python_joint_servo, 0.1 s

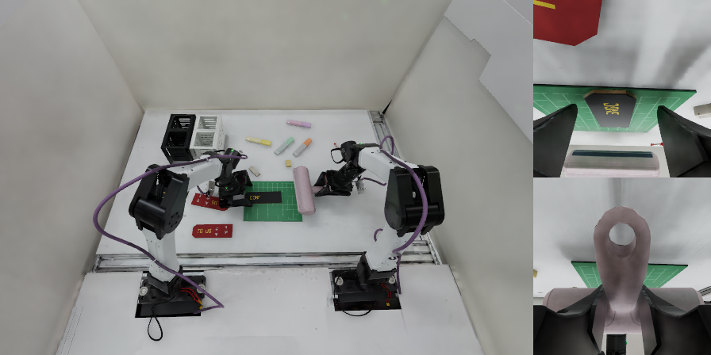R joints 2 104 66 -53 -20 92, 310 -197 57, -1 34 -94, -100 -2 0, 29. L joints -28 114 74 -43 14 -118, 322 66 20, -1 -25 -97, 100 0 -1, 81. Camera -110 19 852, 52 -3 -85, -4 -100 0
right.servo_j([0.039, 1.808, 1.156, -0.917, -0.345, 1.602])
right.gripper.move(0.029)
left.servo_j([-0.495, 1.989, 1.283, -0.758, 0.243, -2.052])
left.gripper.move(0.081)

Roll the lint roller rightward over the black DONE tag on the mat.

right.servo_j([0.041, 1.818, 1.158, -0.917, -0.342, 1.610])
right.gripper.move(0.000)
left.servo_j([-0.496, 1.985, 1.247, -0.723, 0.269, -2.029])
left.gripper.move(0.082)
